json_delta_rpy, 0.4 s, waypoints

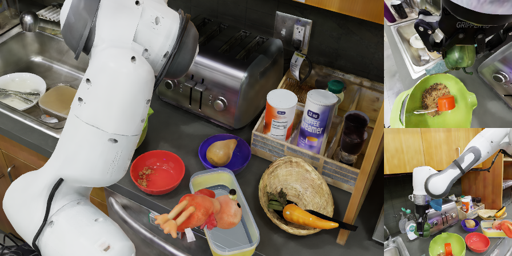R 445 500 145, 6 12 -99, 94 -34 1, 76. Camera -175 -479 978, 50 54 -68, 73 -68 0

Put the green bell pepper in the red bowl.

{"arm": {"position": {"x": -61.1, "y": -170.0, "z": 14.2}, "rotation": {"roll": -0.9, "pitch": -2.5, "yaw": -22.8}, "grip": 0.42}}
